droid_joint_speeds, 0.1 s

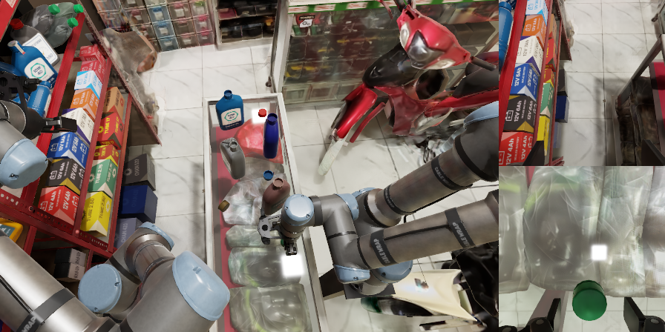R joints 3 -70 -153 -48 90 2, 122 -140 34, 0 0 -100, 100 0 0, 60. L joints -43 -52 -111 -85 71 42, 369 457 423, 49 3 -87, 2 -100 -3, 87. Camera -113 -11 1025, 47 -3 -88, -9 -100 -2

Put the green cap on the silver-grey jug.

[0.02, -0.11, -0.06, 0.17, 0.00, 0.02, 0.39, 0.00, 0.00, 0.00, 0.00, 0.00, 0.00, 0.00]
